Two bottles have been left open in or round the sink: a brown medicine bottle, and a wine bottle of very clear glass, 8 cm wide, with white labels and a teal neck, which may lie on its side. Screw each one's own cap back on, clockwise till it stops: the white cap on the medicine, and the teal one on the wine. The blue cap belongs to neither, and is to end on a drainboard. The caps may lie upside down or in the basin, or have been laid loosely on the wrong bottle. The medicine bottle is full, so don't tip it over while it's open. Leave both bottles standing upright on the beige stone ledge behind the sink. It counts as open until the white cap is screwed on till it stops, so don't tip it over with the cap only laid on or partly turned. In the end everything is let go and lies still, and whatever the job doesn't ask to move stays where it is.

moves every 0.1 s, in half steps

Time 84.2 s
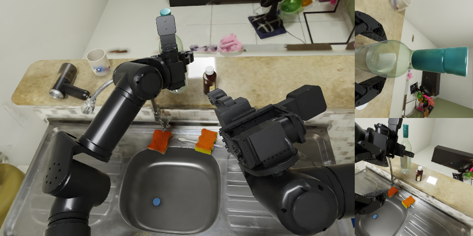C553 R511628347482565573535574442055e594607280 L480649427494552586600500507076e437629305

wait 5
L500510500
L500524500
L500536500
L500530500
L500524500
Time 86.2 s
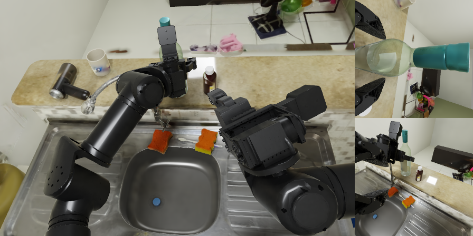C553 R511628347482565573535574442055e594607280 L480656427494551586600500507093e436633305

L500508498
L501494494
L502482488
L500470488
L499476494
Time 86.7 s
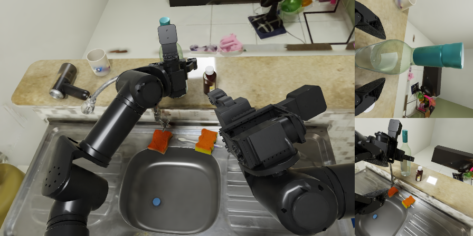C553 R511628347482565573535574442055e594607280 L481654425494552585600500506093e435633305

L499476492
L498474488
L500468488
L500468488
L500468486
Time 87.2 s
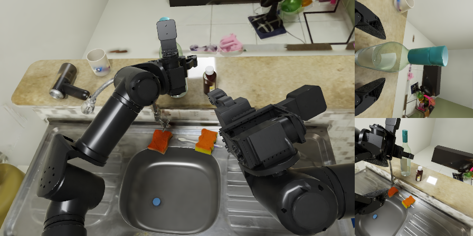C553 R511628347482565573535574442055e594607280 L481649422494552585600500506093e433631305

L498468488
L500468488
L500468488
L500466488
L498466486
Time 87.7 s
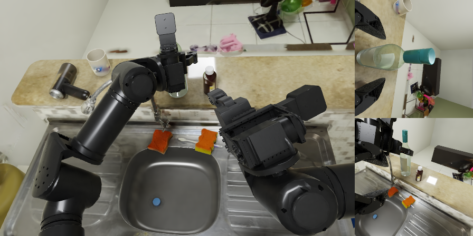C553 R511628347482565573535574442055e594607280 L481643419494552585600500506093e432629305

L498468486
L500468488
L500472490
L500470490
L500470488
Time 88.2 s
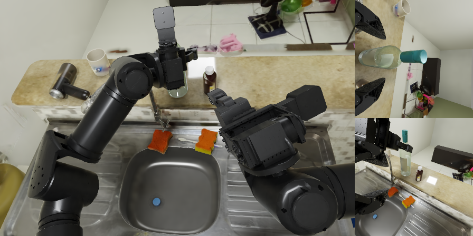C553 R511628347482565573535574442055e594607280 L481636415494552585600500506093e431627304

L500468486
L498468486
L498468486e491478497
L498468488e491476497
L496468488
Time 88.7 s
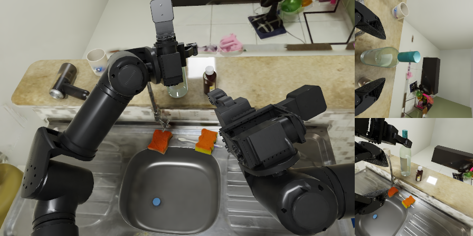C553 R511628347482565573535574442055e594607280 L481630412495552585600500506093e430623304

L498470486
L500468486
L499476492
L500488498
hold
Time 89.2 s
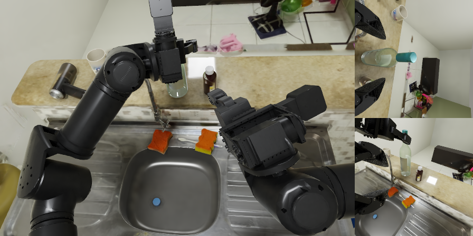C553 R511628347482565573535574442055e594607280 L481625410494552586600500507093e429622304

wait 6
L511572490492514515500e486520500
L524724456476540542500e457562494
L516782433469546547500e448578492
L499672454480524527500e471548492
L496540488495504507500
